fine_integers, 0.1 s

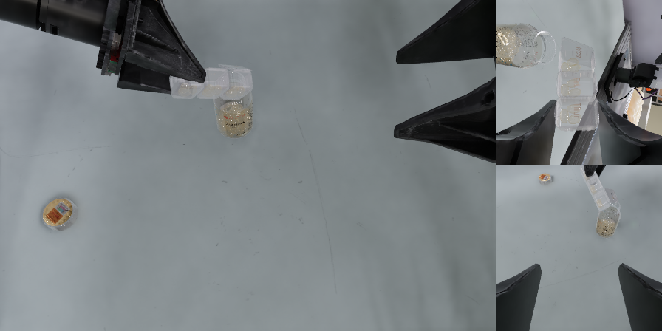R 304 -156 198, 25 94 -23, 97 -25 1, 76. L 382 42 141, -2 -89 -45, -30 -42 85, 38. Camera 96 -14 459, 48 0 -88, -6 -100 -3
30353,-15588,19849,-15807,-12265,-12619,7641,38237,4178,14115,20166,-3249,1748,3821

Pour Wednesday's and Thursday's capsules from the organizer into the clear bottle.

30377,-15606,19825,-15831,-12268,-12622,7657,38686,3899,14011,20199,-1003,353,0
